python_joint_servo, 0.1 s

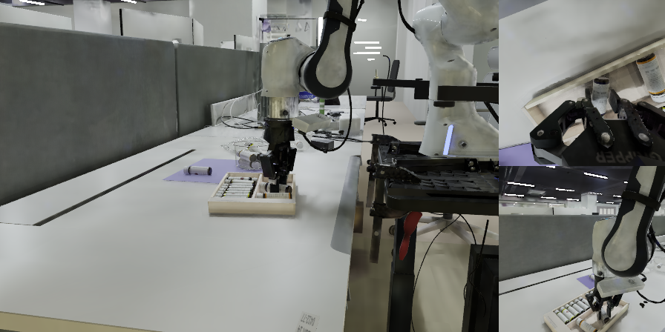R joints 37 28 -6 -140 15 169 36, 410 223 19, 0 0 -100, 34 94 0, 35. Camera 228 1377 306, 21 -96 -20, -98 -21 0
arm.servo_j([0.654, 0.493, -0.101, -2.445, 0.267, 2.942, 0.624])
arm.gripper.move(0.035)

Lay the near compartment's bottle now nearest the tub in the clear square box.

arm.servo_j([0.654, 0.493, -0.100, -2.445, 0.267, 2.942, 0.622])
arm.gripper.move(0.000)
